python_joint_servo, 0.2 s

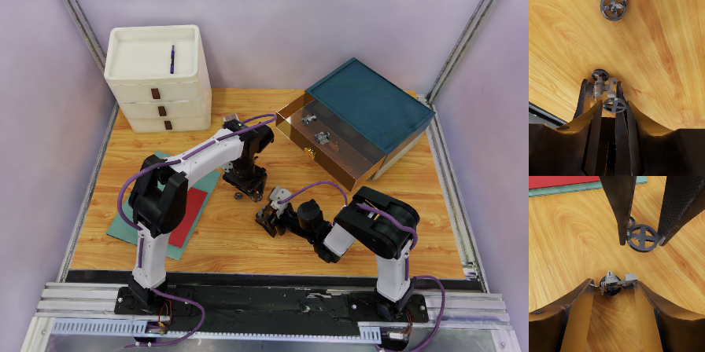R joints 49 111 25 71 -10 -4, 251 26 26, 48 84 -26, 87 -50 2, 45. L joints -36 117 96 -70 0 -96, 291 48 75, -2 1 -100, 86 -51 -3, 24. Camera -164 1 957, 51 2 -86, 3 -100 -1
right.servo_j([0.855, 1.939, 0.436, 1.234, -0.182, -0.069])
right.gripper.move(0.045)
left.servo_j([-0.634, 2.044, 1.674, -1.225, 0.000, -1.667])
left.gripper.move(0.024)

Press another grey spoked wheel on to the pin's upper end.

right.gripper.move(0.039)
left.servo_j([-0.671, 1.939, 1.542, -1.164, -0.004, -1.714])
left.gripper.move(0.018)
